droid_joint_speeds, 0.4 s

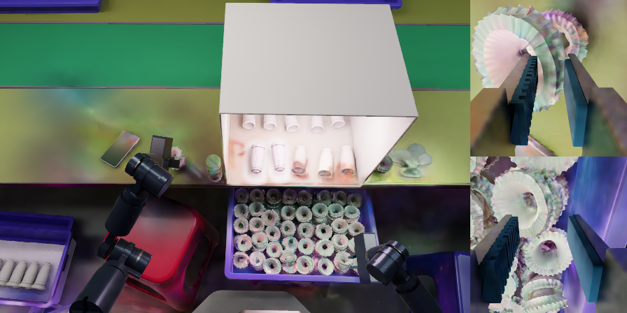R joints 111 -73 55 106 30 -105 -50, 313 -362 -143, 7 12 -99, -100 -2 -7, 30. L joints -136 -94 121 -92 -11 106 65, 600 291 102, 47 -9 -88, -86 15 -48, 15. Camera 74 48 1158, 46 2 -89, 2 -100 -1

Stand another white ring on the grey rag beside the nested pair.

[0.00, 0.00, 0.00, 0.00, 0.00, 0.00, 0.00, 0.69, -0.01, 0.00, 0.00, 0.09, 0.00, -0.09, 0.01, 1.00]
